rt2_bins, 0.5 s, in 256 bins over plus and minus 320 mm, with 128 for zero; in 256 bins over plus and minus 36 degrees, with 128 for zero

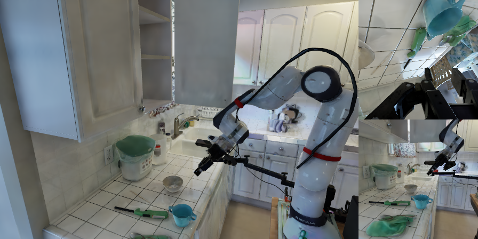R 480 -3 204, 51 58 -64, -45 81 38, 34. Camera 191 859 736, 39 -88 -27, -91 -41 0

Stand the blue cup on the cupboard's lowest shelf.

0 138 150 97 103 116 176 153
